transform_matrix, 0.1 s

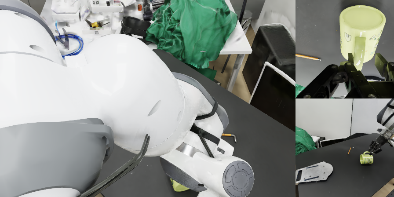R 436 -78 120, 24 44 -86, -88 47 0, 41. Camera 94 -258 876, 45 46 -76, 71 -70 0
matrix: -0.407 -0.881 0.243 0.436 -0.760 0.474 0.444 -0.078 -0.506 -0.004 -0.862 0.120; gripper: 0.041

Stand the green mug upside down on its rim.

matrix: -0.364 -0.885 0.291 0.438 -0.679 0.465 0.568 -0.067 -0.638 0.009 -0.770 0.115
